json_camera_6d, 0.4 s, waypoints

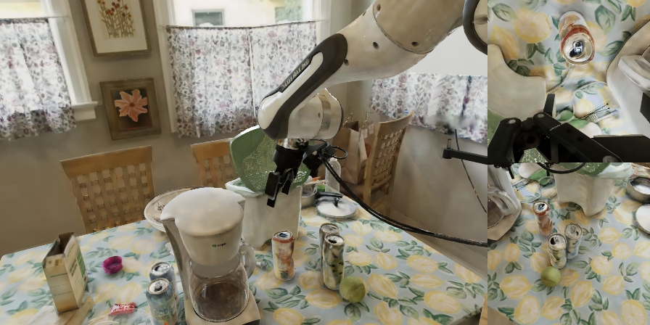R 95 103 867, -15 89 43, -53 30 -80, 86. Camera 679, -6 -93 -36
{"arm": {"position": [0.095, 0.103, 0.867], "rotation": [0.837, 0.344, -0.426, -0.528, 0.299, -0.795], "gripper": 0.086}}

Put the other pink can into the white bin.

{"arm": {"position": [0.114, 0.172, 0.891], "rotation": [0.844, 0.320, -0.431, -0.527, 0.337, -0.780], "gripper": 0.086}}
